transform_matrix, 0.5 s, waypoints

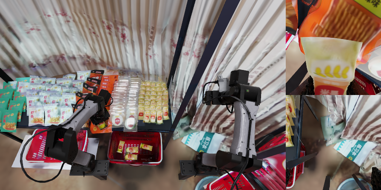R 272 -349 752, 46 1 -89, 1 -100 -1, 94. L 242 268 543, 5 15 -99, 55 -83 -10, 36. Camera -154 32 1415, 56 -2 -83, 0 -100 2
right matrix: 0.886 0.010 0.464 0.272 0.004 -1.000 0.015 -0.349 0.464 -0.011 -0.886 0.752; gripper: 0.094
left matrix: 0.832 0.553 0.048 0.242 0.541 -0.828 0.150 0.268 0.123 -0.099 -0.987 0.543; gripper: 0.036

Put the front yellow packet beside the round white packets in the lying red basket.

right matrix: 0.886 0.010 0.464 0.272 0.004 -1.000 0.015 -0.349 0.465 -0.012 -0.885 0.752
left matrix: 0.386 0.889 -0.248 0.171 0.916 -0.400 -0.010 0.383 -0.108 -0.223 -0.969 0.529; gripper: 0.033
